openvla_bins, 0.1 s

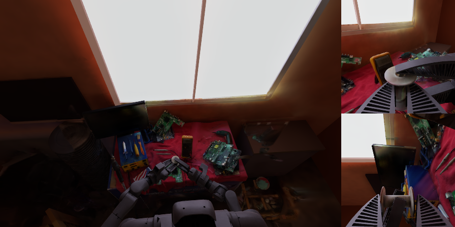R 39 335 1186, -80 -45 39, 3 63 78, 68. L 34 331 1187, 69 -30 66, 69 55 -46, 21. Camera 1324, -3 -63 -78

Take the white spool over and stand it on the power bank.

128 128 128 128 128 128 195 127 127 128 129 128 127 0
